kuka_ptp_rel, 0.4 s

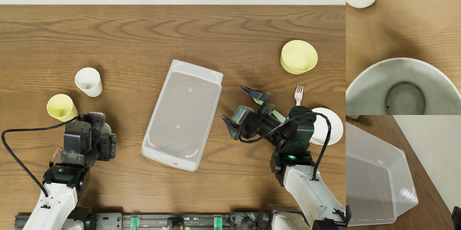R joints -5 69 19 28 -47 -58, 315 -155 162, 69 67 -27, 66 -42 62, 92. L joints -7 55 18 -13 1 0, 251 223 61, 62 -7 -78, -11 -99 0, 75. Camera 35 16 889, 32 -1 -95, 0 -100 1

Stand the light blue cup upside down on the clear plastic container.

R: PTP_REL {A1 2.67, A2 -1.12, A3 1.14, A4 1.35, A5 2.24, A6 19.45}
R: GRIP(93.0)
L: PTP_REL {A1 3.38, A2 -0.82, A3 7.01, A4 -7.15, A5 9.24, A6 -4.27}
L: GRIP(70.4)
